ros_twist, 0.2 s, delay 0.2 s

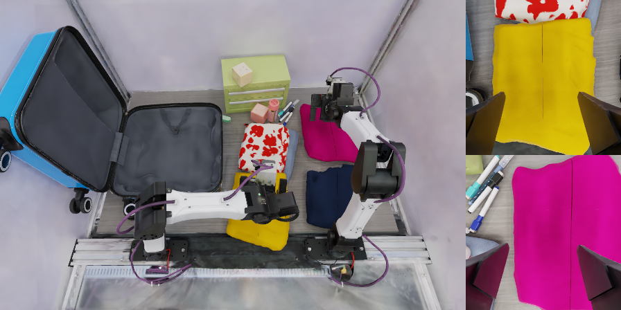R 495 -325 126, 73 -3 -69, -4 -100 0, 88. L 155 -55 140, 73 -8 -68, -10 -100 1, 88. Camera -154 9 951, 50 3 -87, 0 -100 -4

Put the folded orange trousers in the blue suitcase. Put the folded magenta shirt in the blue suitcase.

right_twist: {linear: {x: 0.000, y: 0.000, z: 0.000}, angular: {x: 0.00, y: 0.00, z: 0.00}}
right_gripper: {position: 0.088}
left_twist: {linear: {x: -0.016, y: -0.078, z: -0.027}, angular: {x: 0.02, y: 0.11, z: -0.05}}
left_gripper: {position: 0.088}
